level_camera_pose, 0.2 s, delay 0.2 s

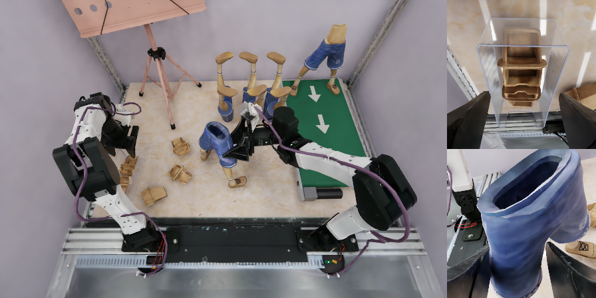R -16 628 364, -100 3 -5, -4 28 96, 59. L -412 757 424, 1 100 8, 99 0 -10, 75. Camera 860, -3 87 50, 100 4 0
R496657341400503495496528596059 L397689356501600508599500490075

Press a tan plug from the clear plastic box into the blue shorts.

R496657341400502495496528596018 L397690357500600509599500490059
